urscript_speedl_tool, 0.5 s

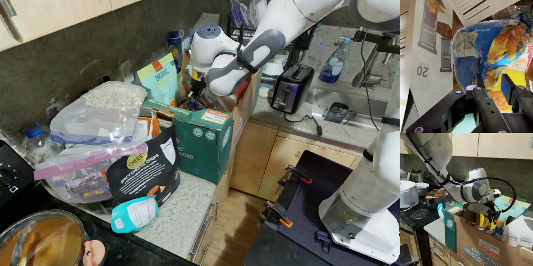R -18 517 779, -12 92 38, -56 25 -79, 27. Camera 727, 0 68 73, 100 0 0

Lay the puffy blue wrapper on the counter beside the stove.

speedl(in_tool([-0.001, 0.000, -0.001, 0.00, 0.00, 0.00]), a=5)
rq_move(173)
